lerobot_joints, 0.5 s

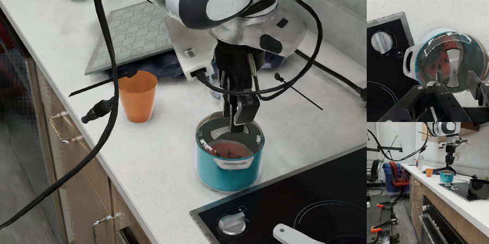R joints 5 20 6 -102 3 124 25, 641 140 122, 3 9 -100, 26 96 9, 37. Camera 217 -478 683, 38 70 -61, 88 -48 0
{"j1.pos": 5.5, "j2.pos": 20.0, "j3.pos": 6.0, "j4.pos": -101.8, "j5.pos": 3.0, "j6.pos": 124.4, "j7.pos": 24.9, "grip.pos": 42}

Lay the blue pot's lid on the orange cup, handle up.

{"j1.pos": 4.1, "j2.pos": 19.6, "j3.pos": 7.1, "j4.pos": -105.6, "j5.pos": 5.8, "j6.pos": 129.7, "j7.pos": 21.1, "grip.pos": 42}
